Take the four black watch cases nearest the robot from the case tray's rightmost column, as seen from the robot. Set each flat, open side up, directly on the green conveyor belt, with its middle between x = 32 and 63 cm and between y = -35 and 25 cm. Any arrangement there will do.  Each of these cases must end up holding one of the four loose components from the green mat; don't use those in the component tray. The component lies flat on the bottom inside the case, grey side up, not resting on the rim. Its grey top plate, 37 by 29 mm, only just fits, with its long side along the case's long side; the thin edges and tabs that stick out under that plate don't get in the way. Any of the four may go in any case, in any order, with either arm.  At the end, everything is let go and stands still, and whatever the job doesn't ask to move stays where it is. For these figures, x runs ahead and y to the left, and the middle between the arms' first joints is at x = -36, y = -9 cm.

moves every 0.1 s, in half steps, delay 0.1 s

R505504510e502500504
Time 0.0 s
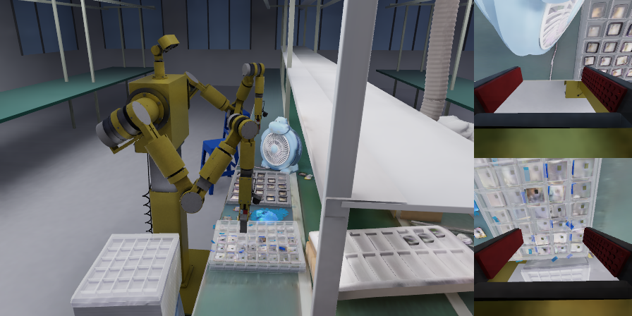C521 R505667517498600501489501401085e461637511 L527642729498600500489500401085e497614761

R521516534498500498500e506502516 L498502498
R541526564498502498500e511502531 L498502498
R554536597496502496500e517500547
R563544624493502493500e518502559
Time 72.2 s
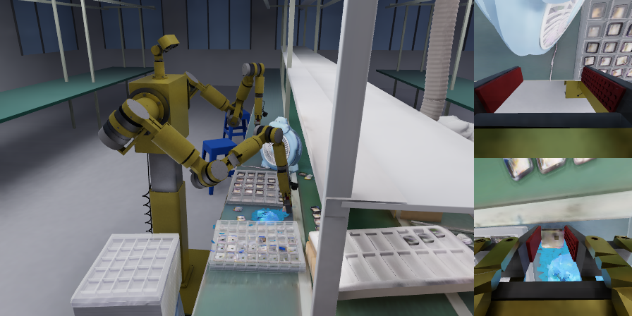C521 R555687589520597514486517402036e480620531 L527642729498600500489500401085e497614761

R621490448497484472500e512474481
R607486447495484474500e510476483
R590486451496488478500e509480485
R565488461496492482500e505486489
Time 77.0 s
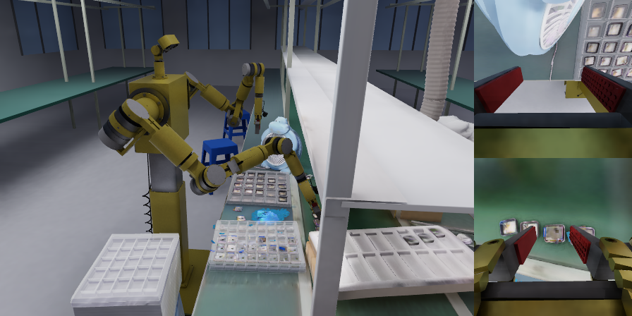C521 R583682571545588517508515401053e479619518 L527642729498600500489500401085e497614761

R498494500
hold
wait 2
R490504505500500502500e498504502
R460514520499498508500e495512507
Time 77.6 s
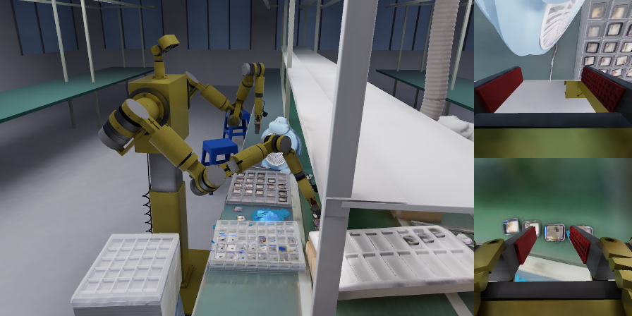C521 R582680571545588516508515401053e478619517 L527642729498600500489500401085e497614761

R421524536498496516500e491520513
R386530545496496522500e486530519
R362528546493494527500e482536524
R345524541491492529500e479538528
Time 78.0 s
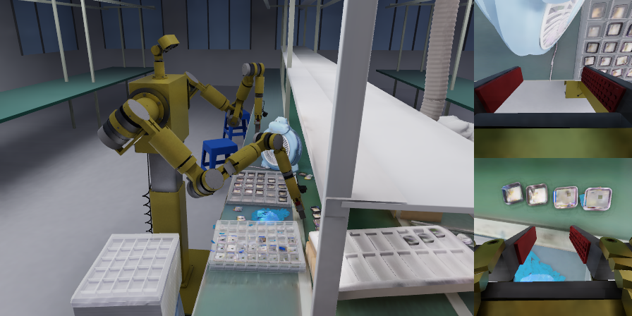C521 R562686577532594514508512401053e476624520 L527642729498600500489500401085e497614761

R339516534491492527500e475542529
R339504522488492525500e473542529
R352496509488492523500e473538529
R371492499490494519500e474534525
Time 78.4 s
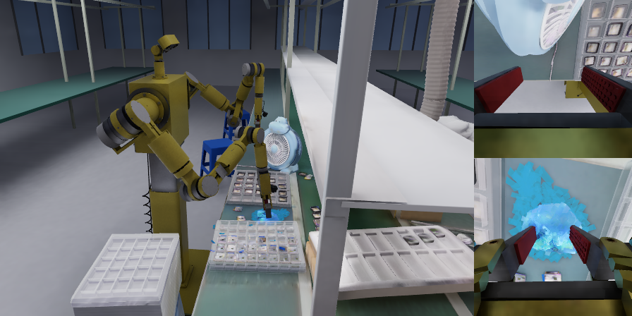C521 R527688582511599506511505401053e471632526 L527642729498600500489500401085e497614761

R395490492491494515500e476528520
R423490490493494511500e482520518
R457492494497498506500e489512511
R486498499e496504504
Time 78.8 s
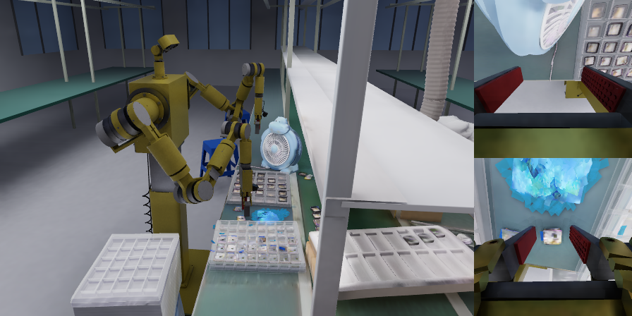C521 R507686580501600500514500401053e467638530 L527642729498600500489500401085e497614761

R498500502
hold
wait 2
R500512500
R500522500
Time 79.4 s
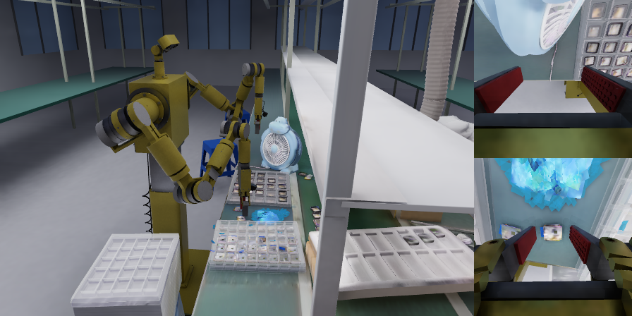C521 R506686580500600500514500401053e466638531 L527642729498600500489500401085e497614761

R500524498
R500524498
R500516498
R500510498e489510509
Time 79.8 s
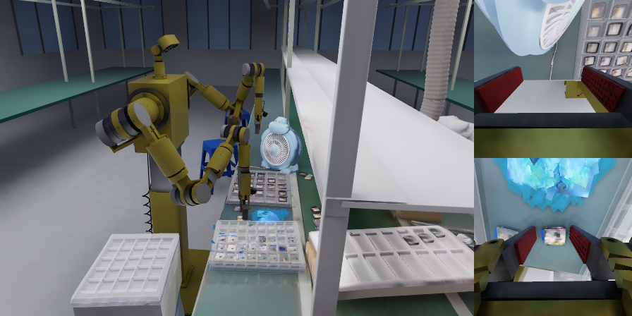C521 R506691581500600501514501401053e464640530 L527642729498600500489500401085e497614761

R500508500e489510511
R498506502
R498506500
R500508500
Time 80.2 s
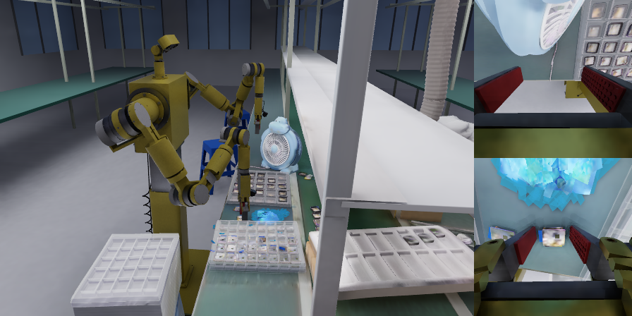C521 R505692580500600500515500401053e463641530 L527642729498600500489500401085e497614761

R500506500
hold
R500502500500502500479
R500500500500502500479
